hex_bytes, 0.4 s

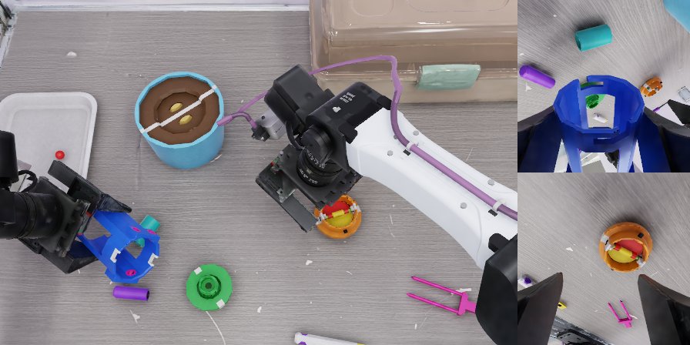R 64 760 303, -15 98 10, 69 3 72, 80. L -244 738 261, 35 88 31, 48 -46 75, 70. Camera 856, -3 90 42, 100 4 0

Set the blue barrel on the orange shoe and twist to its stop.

95D6C26CD817A472D50966189588CF8196487895AE
